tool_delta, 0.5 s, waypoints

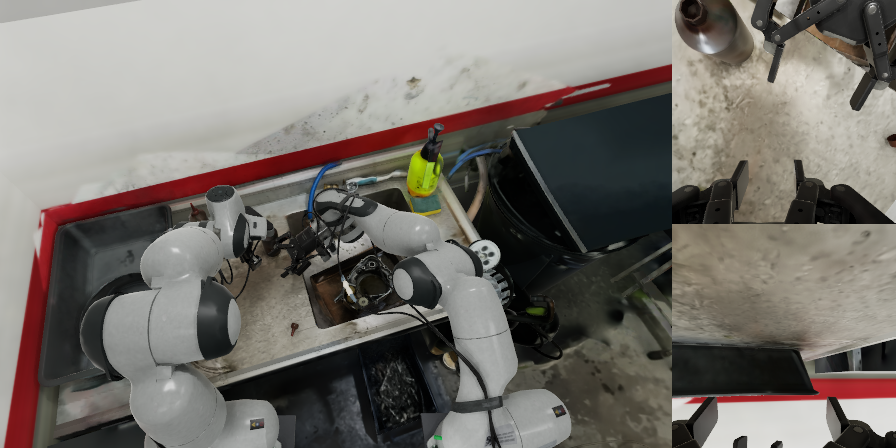R -211 1143 607, -80 37 -48, 51 -1 -86, 90. L -285 1086 587, 1 100 -1, 76 -2 -66, 43. Camera 1256, -1 83 56, 100 1 0

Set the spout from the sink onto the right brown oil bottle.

R500501500 L476684573502501448500
